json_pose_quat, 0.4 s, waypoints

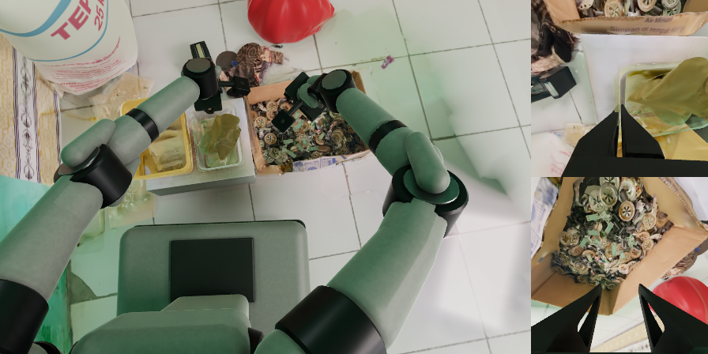R 494 -255 183, 15 -4 -99, 73 68 9, 55. L 502 0 155, -20 4 -98, -97 -11 19, 2. Camera 154 -117 985, 18 -3 -98, -5 -100 2
{"right": {"position": [0.494, -0.255, 0.183], "rotation": [0.076, 0.401, 0.913, 0.014], "gripper": 0.055}, "left": {"position": [0.502, 0.000, 0.155], "rotation": [0.053, 0.741, -0.664, -0.086], "gripper": 0.002}}

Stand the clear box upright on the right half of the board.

{"right": {"gripper": 0.056}, "left": {"position": [0.502, -0.002, 0.155], "rotation": [0.053, 0.740, -0.666, -0.084], "gripper": 0.026}}
